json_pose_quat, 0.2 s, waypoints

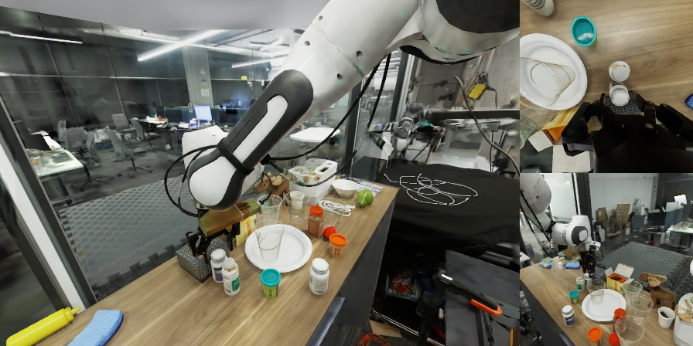R 678 191 81, 0 0 -100, 17 99 0, 64. Camera 286 427 488, 64 -68 -37, -74 -67 -4
{"arm": {"position": [0.678, 0.191, 0.081], "rotation": [0.002, 0.083, 0.997, 0.001], "gripper": 0.064}}

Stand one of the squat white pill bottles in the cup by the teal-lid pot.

{"arm": {"gripper": 0.024}}
